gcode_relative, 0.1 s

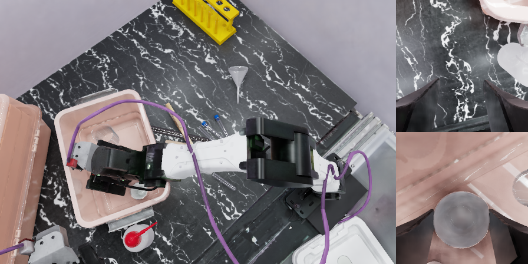R 394 101 37, 55 49 -68, 65 -76 -2, 66. L 231 245 133, 54 -15 -83, -26 -97 0, 57. Camera 152 6 776, 23 -20 -95, -66 -76 1

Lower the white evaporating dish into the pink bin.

T1 G91 G1 X0.0 Y0.0 Z0.0 A0.0 B0.0 C0.0 S54.5
T2 G91 G1 X0.0 Y0.0 Z0.0 A0.0 B0.0 C0.0 S57.3
